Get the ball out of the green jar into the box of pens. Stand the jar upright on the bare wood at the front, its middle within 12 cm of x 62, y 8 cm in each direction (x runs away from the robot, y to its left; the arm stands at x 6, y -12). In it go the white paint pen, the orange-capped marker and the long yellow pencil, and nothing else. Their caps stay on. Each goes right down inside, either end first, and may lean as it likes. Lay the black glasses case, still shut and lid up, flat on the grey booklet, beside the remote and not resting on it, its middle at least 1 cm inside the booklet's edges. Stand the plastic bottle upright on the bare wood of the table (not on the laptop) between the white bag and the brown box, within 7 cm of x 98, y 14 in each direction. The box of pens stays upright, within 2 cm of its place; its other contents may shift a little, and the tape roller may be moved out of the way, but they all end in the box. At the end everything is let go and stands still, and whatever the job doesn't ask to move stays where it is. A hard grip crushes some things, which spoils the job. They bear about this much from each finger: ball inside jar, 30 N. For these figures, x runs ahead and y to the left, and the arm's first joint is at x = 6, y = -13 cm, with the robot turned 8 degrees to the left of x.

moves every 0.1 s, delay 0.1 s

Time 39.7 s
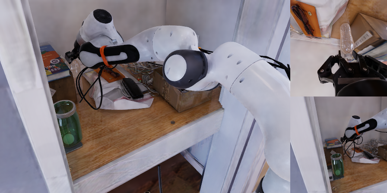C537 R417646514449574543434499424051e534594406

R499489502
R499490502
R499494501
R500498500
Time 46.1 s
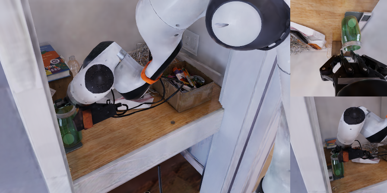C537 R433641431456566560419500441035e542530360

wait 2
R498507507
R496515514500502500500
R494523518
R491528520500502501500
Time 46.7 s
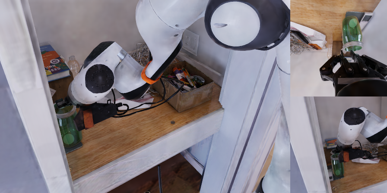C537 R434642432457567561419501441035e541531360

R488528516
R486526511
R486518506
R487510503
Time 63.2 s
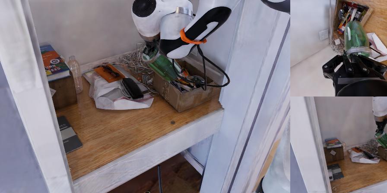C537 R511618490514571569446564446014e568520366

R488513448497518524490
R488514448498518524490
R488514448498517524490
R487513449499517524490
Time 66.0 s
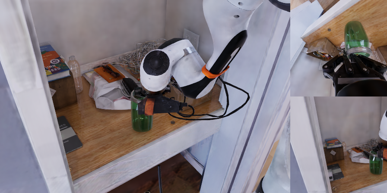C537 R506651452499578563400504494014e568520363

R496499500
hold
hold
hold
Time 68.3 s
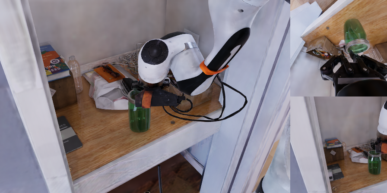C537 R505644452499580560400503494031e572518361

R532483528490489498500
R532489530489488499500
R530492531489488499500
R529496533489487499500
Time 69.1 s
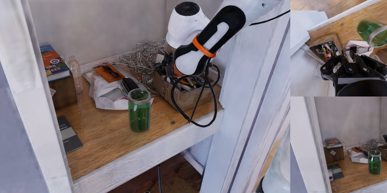C537 R525640467493593537403502477031e578518363

R528510547492487496500
R528511547491487495500
R527512547491488495500
R525511545492489496500
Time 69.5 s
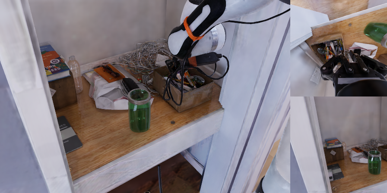C537 R535644476491596526406501466031e574520368

R518508538494491497500
R514510532496493497500
R511511527497494498500
R510512524498495498500
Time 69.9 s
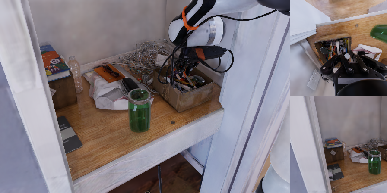C537 R542647484492598517409500460031e571523375

R510511523499496498500
R509509521500496499500
R507506520500497499500
R507504519500497499500
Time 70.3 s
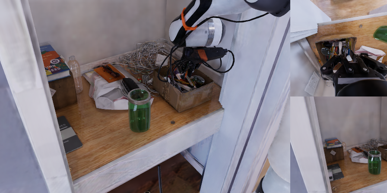C537 R544652486493599514410500457031e569525380

R507503518500497499500
R507503518500497499500
R506503517
R504501516
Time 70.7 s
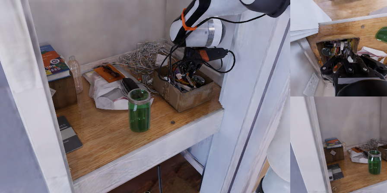C537 R546654488493599513410499456031e568527382

R503500515
R501498514
R501497513
R501497513
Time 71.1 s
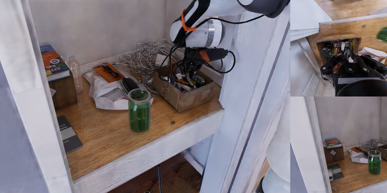C537 R547655488493599512411499455031e568527383

R502497513
R502498511
R502499508
R501500504
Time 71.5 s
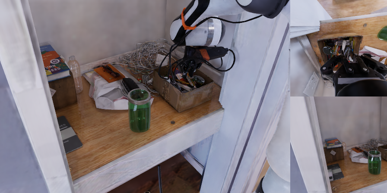C537 R547654491493599513411500454031e568528384

hold
hold
hold
hold
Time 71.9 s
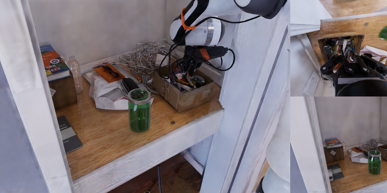C537 R547654492493599514411500454031e568528384

hold
R502507495506501503500
R504515490512503506500
R507524486516504508500
R511530480516504508500
R512528481512503505500
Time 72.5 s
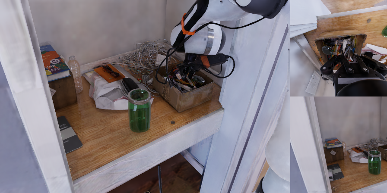C537 R547659491487596523410499457031e568529385

R511525485508502502500
R509519491505501500500
R506516496504500499500
R504510498503500499500
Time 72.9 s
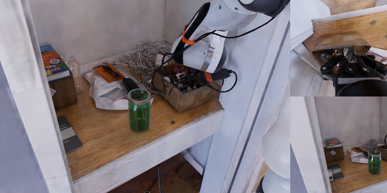C537 R548667487484594529409498458031e570530387

R504505499503500499500
R504501500503501499500
R504499500503501499500
R504498500503500499500
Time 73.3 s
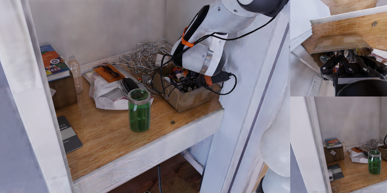C537 R549669487484594530409498458031e570531389

R504498500
R504499498
R503500497
R502500497500500499469
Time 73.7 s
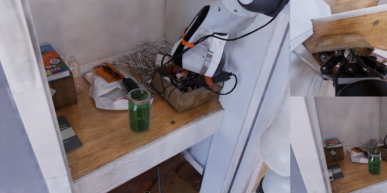C537 R549669487485594532409499458031e571531389

R500499498500500499469
R500498499500500500472
R500498500500500500482
R500498499500500500485
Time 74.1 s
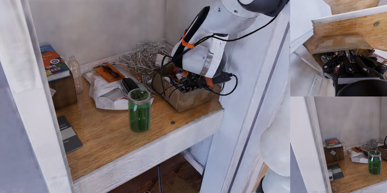C537 R550669487485594532409500458016e571531389

R500498499500500500485
R500498499500500500485
R500498499
R500498499
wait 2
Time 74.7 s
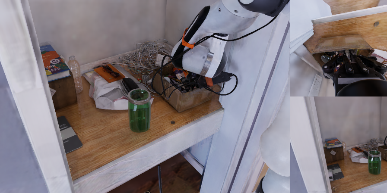C537 R550669487485594532409500458016e571531389

R501496499
R501493498
R502488496
R503484493
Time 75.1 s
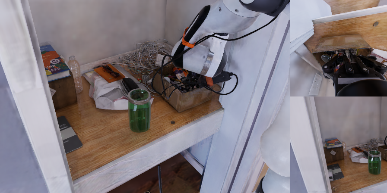C537 R550668487485593533409500458016e571530388

R504479489495501498490
R505476485490501497490
R505474483487502495490
R505472482485502495490
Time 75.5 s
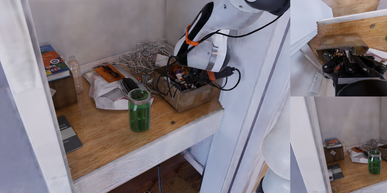C537 R551662485488595529410501457016e571527383

R504468484484502494490
R503464488483502493490
R499454494481503491490
R495446497479503490490
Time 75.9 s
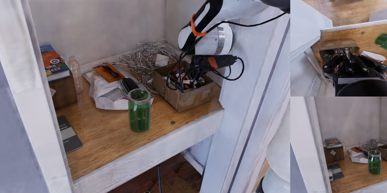C537 R552653478493599513410499456016e573523376

R495458503485503492490
R497474507492502494490
R501492507496502495490
R503501505497502496490
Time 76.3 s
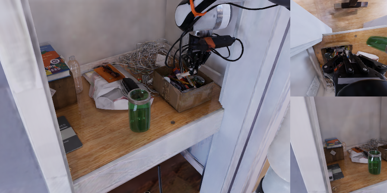C537 R550641477498600500410498457016e575522374

R503503505498502497490
R502502507498502497490
R501502507499502497490
R500502507
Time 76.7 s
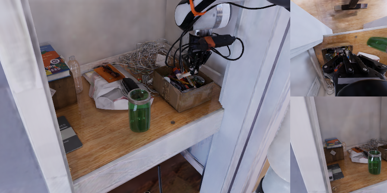C537 R551641477500600498409499458016e574522374

R499501505
R499501502
hold
hold
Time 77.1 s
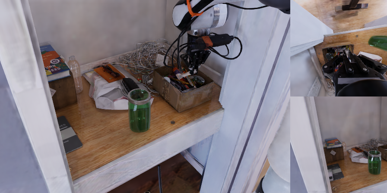C537 R551642479502600498409501459016e573523376

R501498498
R501498498
R500498498
R500498498
R500498498
R500498498
R500498498
R490493489499504501490
R479489481497509501490
R469484473496513501490
R464482470496515500490
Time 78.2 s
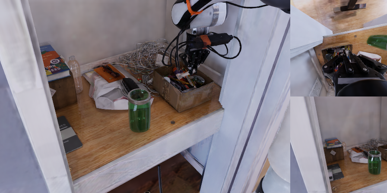C537 R548640476501600496407500463016e573522375

R462481468496516500490
R473486476497512500490
R474487476497512500490
R474487475496514500490
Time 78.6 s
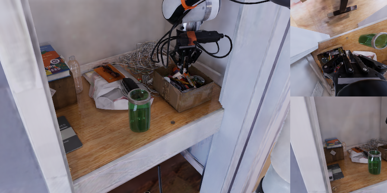C537 R537634468501600492403499477016e573521370

R469485472496515501490
R473488477497512501490
R470487477497512501490
R468487475496514502490
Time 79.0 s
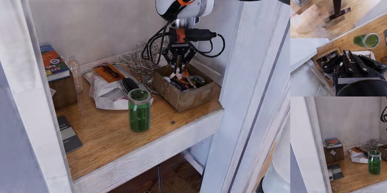C537 R530630461500599489401499489016e574519367

R464486471495516502490
R469488477496513502490
R467488476496512502490
R464489475495513502490
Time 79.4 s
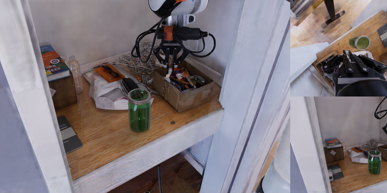C537 R522626454499599486400500502016e575519365

R460488471495514503490
R466491477496511503490
R465492476496511502490
R464492474495512502490
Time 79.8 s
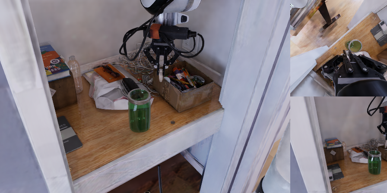C537 R513623447497599483401499513016e575518363

R460492471495513502490
R466493477496510502490
R465493476496510502490
R464493474496511503490
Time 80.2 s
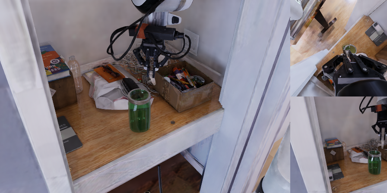C537 R504620439495598481403500523016e574518361

R460492471495512503490
R466494476496510502490
R464496476495511502490
R462498475494512502490
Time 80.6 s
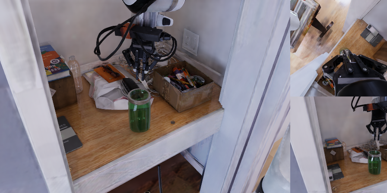C537 R494618432493598479405500533016e573518360

R459500475493513503490
R472513490493510503490
R485527508492507504490
R492528515494504503490
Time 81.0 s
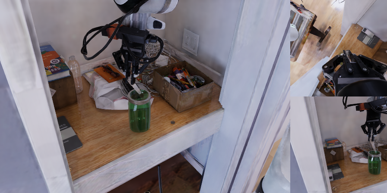C537 R487618425490596475409501541016e572518360

R498534525494503504490
R499537530494501505490
R500540534493500507490
R501543536492500507490
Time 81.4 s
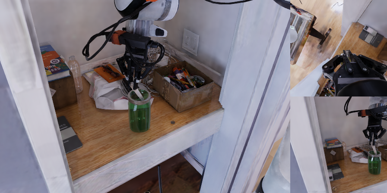C537 R489626429488595470410503544016e568520364

R501545535489500509490
R499543532487500510490
R497536526487499509490
R496531522488499508490
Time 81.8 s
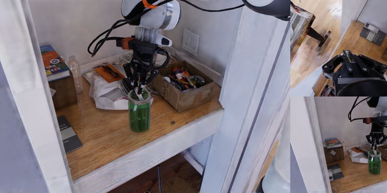C537 R492637437483590461411502545016e562524373

R494526518490499507490
R493522514492499507490
R493519512493500507490
R493515510494500506490
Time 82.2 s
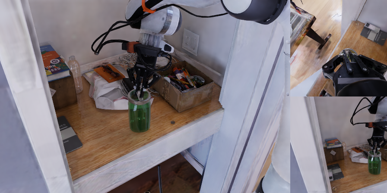C537 R494644441480586453410503544016e558529380

R493513509495500506490
R493513508496500505490
R493514508496500505490
R493515507496500505490
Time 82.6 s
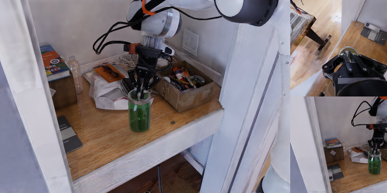C537 R494646442478584451410503544016e557532384

R493514507496500505490
R493512506496500505490
R492509505497500505490
R492507505498500505490
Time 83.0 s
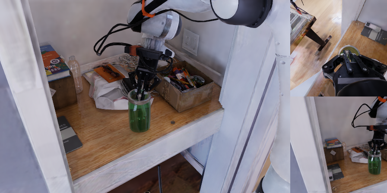C537 R494649443478583449410504544016e556534385

R492506504498500505490
R492505504498500505490
R494505504498500504490
R497505503
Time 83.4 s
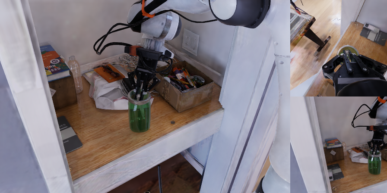C537 R493649443476582448410501544016e556534387

R498503502
hold
hold
R500498499
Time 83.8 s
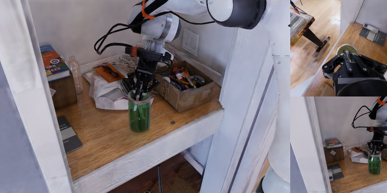C537 R492651444474581447410500544016e555536388

R500498499
R501499499
R501499499
R501499499
R501499499
R501499499
R501499499
R501499499500501499514
R501499499500501499511
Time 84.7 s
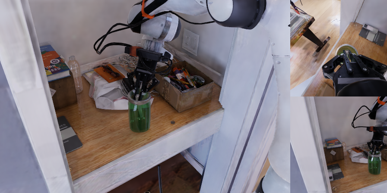C537 R492651444474581447410500544016e555536388

R501499499500501499511
R501499499
R501499499
R501500498
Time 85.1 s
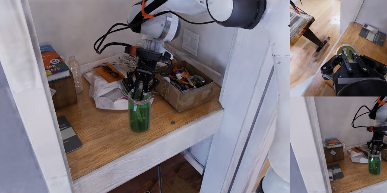C537 R492650444474581447410500544027e555536388

R502500498
R502500498
R502501498
R502501498
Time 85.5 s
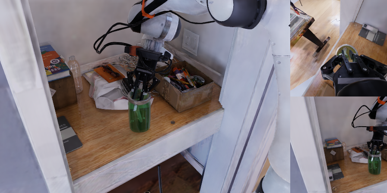C537 R492650444474581447411501545027e556536388

hold
R501492500
R501483501
R510473508504497500500
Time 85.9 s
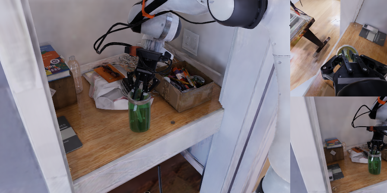C537 R492650444474581447411501545027e556535388

R519466515507495499500
R530471524510492498495
R536478529512490498495
R539486531513488499500
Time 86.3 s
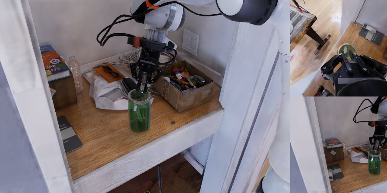C537 R497641448477585452409499542024e559532385

R529494523510490500500
R529500525510490500500
R531503528512489500500
R536504533514487500500
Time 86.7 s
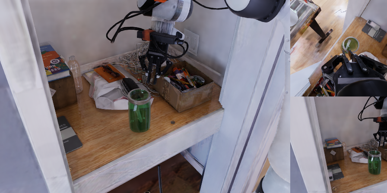C537 R507637455483589458406498535022e562529383

R527503526511489500500
R528505527512489500500
R530507529513488500500
R535509533515487500500
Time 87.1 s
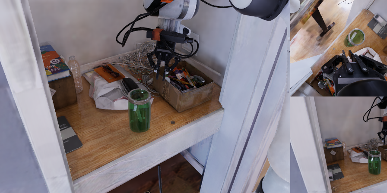C537 R516638462488593467404497526022e564528382

R528508526511489500500
R529508526511489500500
R530509529513488500500
R535511533515486500500
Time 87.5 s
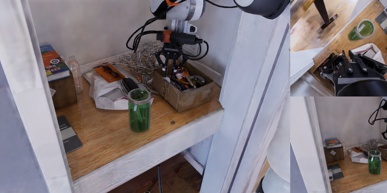C537 R525640470491597476402495518022e566528382

R527509526511488500500
R529508526511488499500
R530508529513488499500
R534509533515486499500
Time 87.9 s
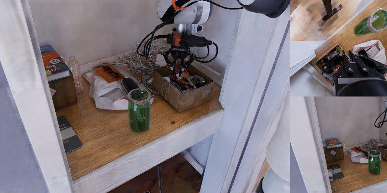C537 R533643477494599486401495509022e568527382

R527508525511488499500
R529508525511488499500
R530509528512487499500
R532510531513487499500
